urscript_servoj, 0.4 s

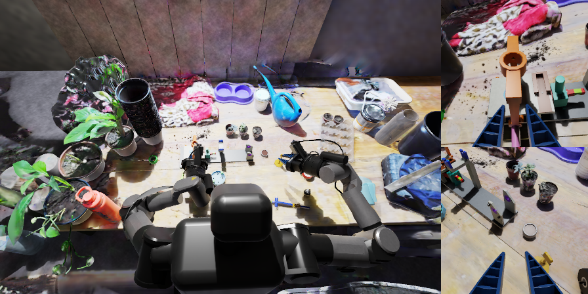R joints 5 -81 -15 -115 -102 49 -118, 423 -292 172, 57 51 -64, 66 -75 0, 23. L joints -43 39 -49 -131 -6 100 31, 464 137 131, 86 12 -49, 2 -98 -21, 23. Camera -89 27 1154, 51 -2 -86, -3 -100 1
servoj([0.0837, -1.4081, -0.2594, -2.0028, -1.7771, 0.8467, -2.0572]) # right
rq_move(196) # right
servoj([-0.7436, 0.6762, -0.8615, -2.2905, -0.1046, 1.7405, 0.5496]) # left
rq_move(197) # left

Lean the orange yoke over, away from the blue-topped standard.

rq_move(195) # right
servoj([-0.7228, 0.6632, -0.8369, -2.2424, -0.1135, 1.6884, 0.5699]) # left
